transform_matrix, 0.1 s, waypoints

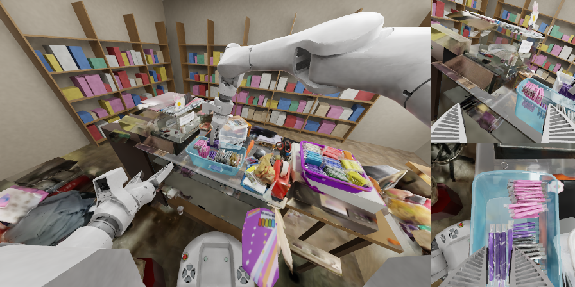R 467 38 193, 8 19 -98, 92 -40 0, 33. L 236 260 208, 95 0 -33, 11 -95 31, 119. Base. Camera -95 26 593, 80 0 -60, 1 -100 2
right matrix: 0.395 0.915 0.080 0.467 0.896 -0.403 0.186 0.038 0.202 -0.001 -0.979 0.193; gripper: 0.033
left matrix: 0.308 0.110 0.945 0.236 0.325 -0.946 0.005 0.260 0.894 0.306 -0.327 0.208; gripper: 0.119
base: 0.000 0.000 0.000

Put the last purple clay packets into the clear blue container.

right matrix: 0.451 0.888 0.089 0.477 0.871 -0.460 0.173 0.068 0.194 -0.001 -0.981 0.173; gripper: 0.029
left matrix: 0.308 0.111 0.945 0.237 0.326 -0.945 0.004 0.260 0.894 0.306 -0.328 0.208
base: -0.001 0.000 0.000
